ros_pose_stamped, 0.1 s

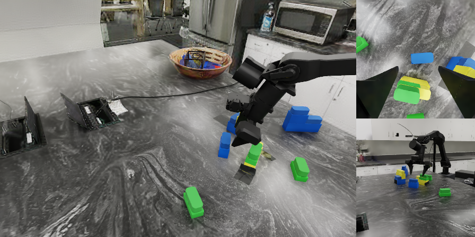R 497 55 92, 34 8 -94, 27 -96 1, 86. Camera 386 575 494, 43 -69 -58, -84 -55 4
pose: {position: {x: 0.4966, y: 0.0549, z: 0.0920}, orientation: {x: -0.975, y: -0.134, z: -0.175, w: 0.017}}
gripper: {position: 0.0860}

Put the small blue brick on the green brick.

pose: {position: {x: 0.5179, y: 0.0482, z: 0.0849}, orientation: {x: -0.972, y: -0.159, z: -0.172, w: 0.024}}
